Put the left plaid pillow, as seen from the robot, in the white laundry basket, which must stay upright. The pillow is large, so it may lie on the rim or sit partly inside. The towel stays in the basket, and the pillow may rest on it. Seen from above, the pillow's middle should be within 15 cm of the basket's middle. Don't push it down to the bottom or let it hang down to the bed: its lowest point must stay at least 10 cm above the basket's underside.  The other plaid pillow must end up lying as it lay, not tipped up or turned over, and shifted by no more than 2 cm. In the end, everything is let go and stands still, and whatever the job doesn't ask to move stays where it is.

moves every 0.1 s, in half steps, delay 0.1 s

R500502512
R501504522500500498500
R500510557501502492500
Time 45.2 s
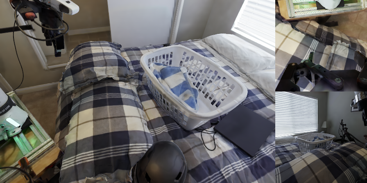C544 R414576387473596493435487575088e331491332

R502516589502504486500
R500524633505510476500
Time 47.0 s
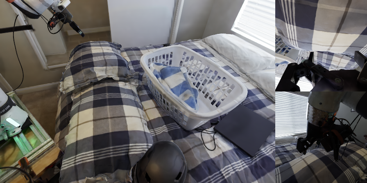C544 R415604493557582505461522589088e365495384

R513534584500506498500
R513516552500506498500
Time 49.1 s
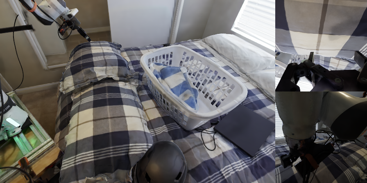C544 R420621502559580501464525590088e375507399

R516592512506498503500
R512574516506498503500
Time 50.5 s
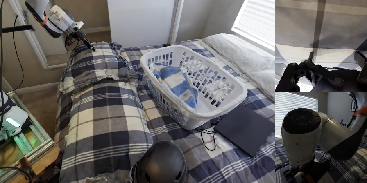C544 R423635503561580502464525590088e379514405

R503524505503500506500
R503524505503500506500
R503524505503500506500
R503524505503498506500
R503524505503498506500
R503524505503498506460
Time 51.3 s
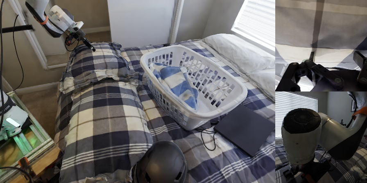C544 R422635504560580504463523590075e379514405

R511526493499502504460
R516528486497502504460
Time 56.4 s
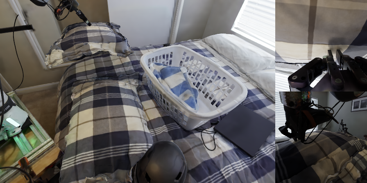C544 R423589503558581504462523590015e368497389

hold
hold
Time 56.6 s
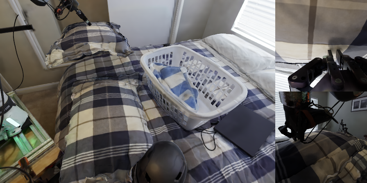C544 R423588504558581504463522590015e368498389

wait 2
R505492497
R509484495
R522464487
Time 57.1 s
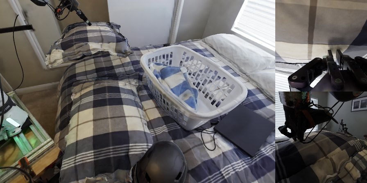C544 R424588504558581504463522590015e368498389

R534446476
R558426457
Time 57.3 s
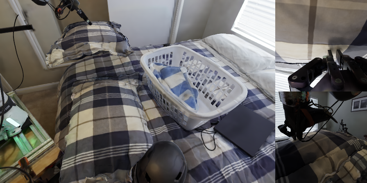C544 R426586504559581504464521591015e368497388

R577412440498494502490
R604412421500492502490
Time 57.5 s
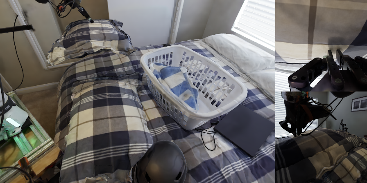C544 R432581501559581504465521591015e368496386

R622418408502490502490
R633442395504488503490
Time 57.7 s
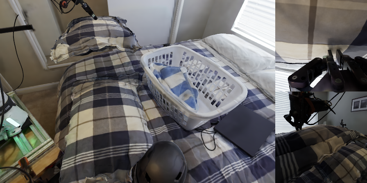C544 R439576498558581505464520591015e367495383

R636464389504486503490
R634484389506486503490
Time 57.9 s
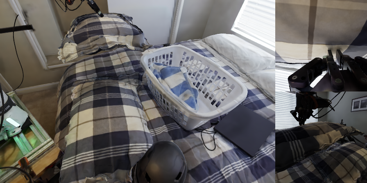C544 R451571492558581508462519591015e368493379

R630494391508484503490
R627500396508484503490
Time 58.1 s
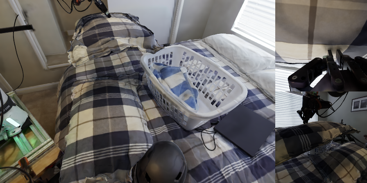C544 R466570482558581511460516590015e369493375

R627498398510484503490
R628496402510484503490
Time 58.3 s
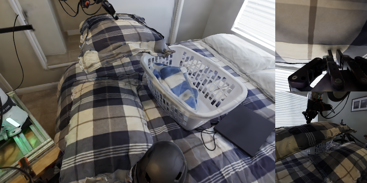C544 R478570474557581514457514589015e371492373

R632494407512484504490
R635496413512484504490
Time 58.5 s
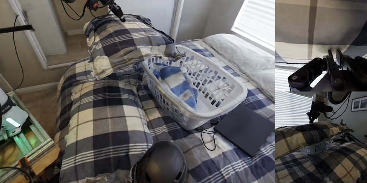C544 R488570465555581517455512588015e373493371

R642500420512484502490
R649500425512484502490
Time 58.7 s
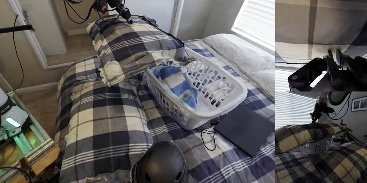C544 R496570459554582520453510588015e375493370

R655498430514484500490
R660496433514484500490
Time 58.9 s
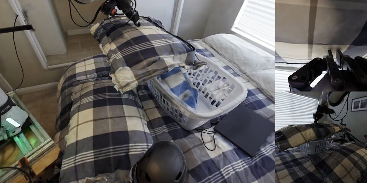C544 R506570451553582523450508586015e379495369

R664496434514486500490
R666494436514486500490
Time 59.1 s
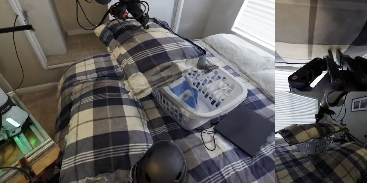C544 R518570444552582526448506585015e385497369

R666496438514488500490
R666498438512490502490
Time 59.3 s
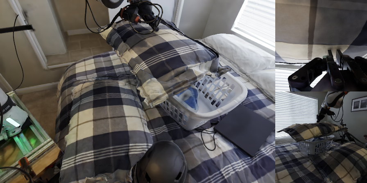C544 R532570435551581529445504584015e394502367

R668498438512490502490
R667506442512492502490
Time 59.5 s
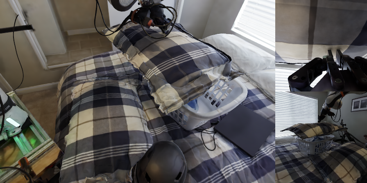C544 R543571428551581530444504583015e401508366

R667516444512494502490
R647534455512494500490
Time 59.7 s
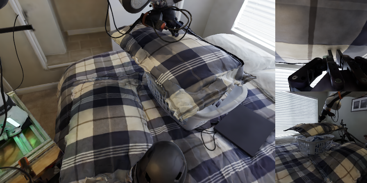C544 R554572421549581530444503583015e409516365

R632546465512496500490
R603544484513496496490
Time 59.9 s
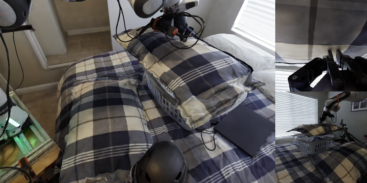C544 R561576417548582530443503582015e415523365

R577538496511496495490
R552530507511496493490
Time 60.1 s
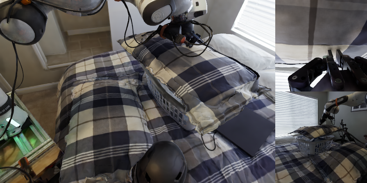C544 R568581414548582531443502582015e420533365

R530530514508496497490
R518530519508496499490
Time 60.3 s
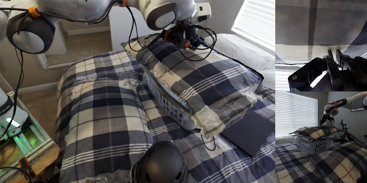C544 R571583413549581532443502582015e423539366

R510530517508496499490
R505528519508496499490
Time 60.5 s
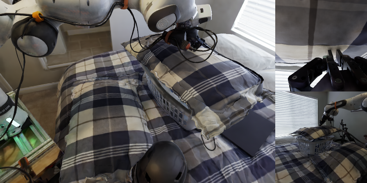C544 R572584413550581532443502582015e424541366

R504526519506496499490
R504526519506496499490
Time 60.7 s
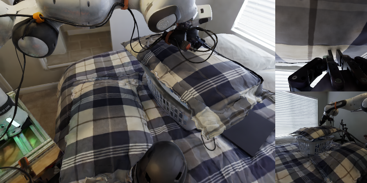C544 R572584413550581532443502582015e424541366

R504526519506496499490
R504526519506496499490
R504526519506496499490
R504526519506496499490
